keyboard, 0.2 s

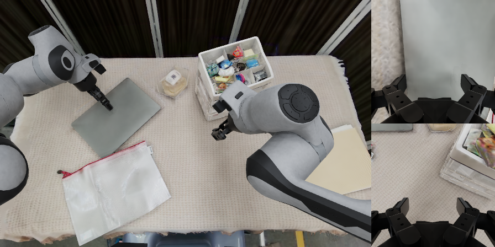R 124 640 232, -19 95 24, 72 -3 69, 77. L -321 803 372, 30 91 -28, 66 -41 -63, 85. Camera 831, 0 94 34, 100 0 0

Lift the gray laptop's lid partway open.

R> a28 s9 k2 q6 l2 z8 L> d1 r2 x1
